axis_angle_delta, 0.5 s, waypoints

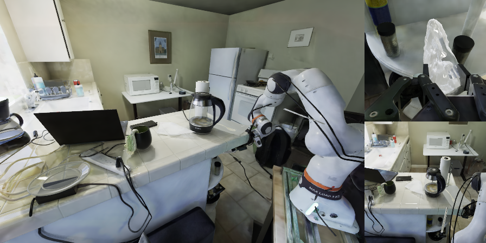R 409 -328 122, 67 55 -50, 63 -78 -1, 46. Camera 269 674 771, 46 -79 -42, -86 -51 1

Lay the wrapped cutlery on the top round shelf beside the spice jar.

position: 2.5 5.0 -5.0; rotation: 0.52 -0.66 0.54 2.5; gripper: 0.5
